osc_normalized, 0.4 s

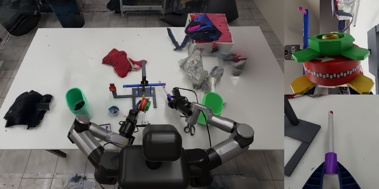R 486 -155 70, 72 34 -60, 43 -90 0, 22. L 404 63 147, 90 -42 8, 8 -3 -100, 44. Camera -125 43 1157, 51 0 -86, -1 -100 -1

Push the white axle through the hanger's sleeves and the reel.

[0.000, 0.000, 0.000, 0.000, 0.000, 0.000, 1.00, 0.138, -0.001, 0.006, 0.014, 0.067, 0.269, 0.61]
